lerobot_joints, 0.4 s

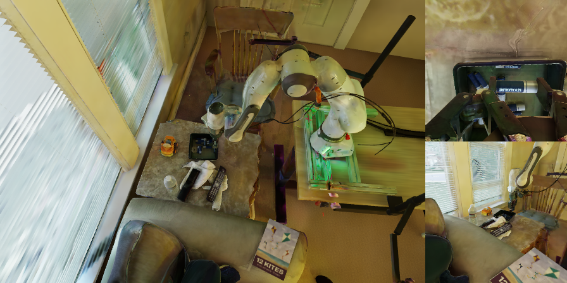R joints -3 43 3 -117 -7 160 6, 573 10 108, 0 0 -100, -1 100 0, 50. Camera 519 729 1494, 5 -46 -89, -100 -10 0
{"j1.pos": -2.7, "j2.pos": 42.6, "j3.pos": 2.7, "j4.pos": -116.7, "j5.pos": -6.9, "j6.pos": 160.0, "j7.pos": 6.1, "grip.pos": 57}

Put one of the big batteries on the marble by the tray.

{"j1.pos": -3.3, "j2.pos": 43.1, "j3.pos": 3.1, "j4.pos": -116.3, "j5.pos": -6.9, "j6.pos": 160.1, "j7.pos": 5.8, "grip.pos": 11}
